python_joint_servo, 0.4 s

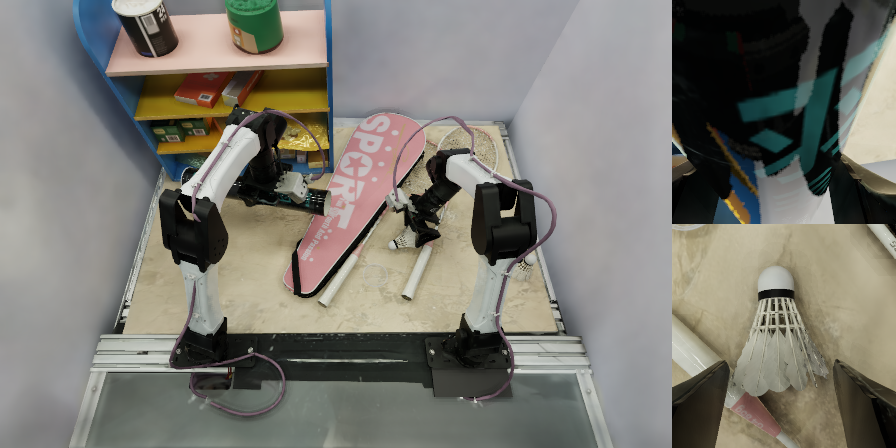R joints 7 118 85 -73 -34 -101, 313 -195 45, -30 54 -79, 95 27 -17, 72. L joints -20 116 111 -86 -1 86, 370 219 154, -2 1 -100, -97 25 2, 66. Camera -166 10 954, 49 0 -87, 1 -100 0
right.servo_j([0.121, 2.056, 1.480, -1.267, -0.592, -1.769])
right.gripper.move(0.072)
left.servo_j([-0.342, 2.025, 1.943, -1.507, -0.010, 1.500])
left.gripper.move(0.066)

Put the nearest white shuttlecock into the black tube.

right.servo_j([0.120, 2.066, 1.423, -1.194, -0.557, -1.758])
left.gripper.move(0.025)
